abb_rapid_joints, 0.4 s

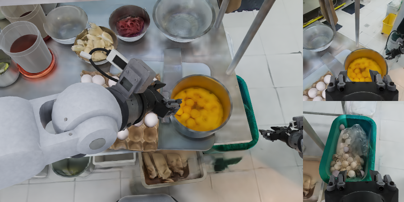R joints -85 28 38 81 43 -38 -29, 395 -566 -185, 48 8 -88, 15 -99 -1, 57. L joints 83 62 -90 -122 -161 30 -23, 370 -104 318, 43 -52 -73, -77 -64 0, 56. Camera 118 -36 865, 39 -3 -92, -7 -100 0
T_ROB_R: MoveAbsJ [-84.6,27.9,38.3,81.5,43.2,-37.6,-29.2], vmax, fine, tool0;
T_ROB_R: g_MoveTo 56.9;
T_ROB_L: MoveAbsJ [83.1,61.6,-90.1,-121.6,-161.1,29.8,-23.4], vmax, fine, tool0;
T_ROB_L: g_MoveTo 56.3;

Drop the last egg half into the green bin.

T_ROB_R: MoveAbsJ [-90.9,11.8,35.8,86.8,63.5,-42.5,-20.1], vmax, fine, tool0;
T_ROB_R: g_MoveTo 57.4;
T_ROB_L: g_MoveTo 56.7;
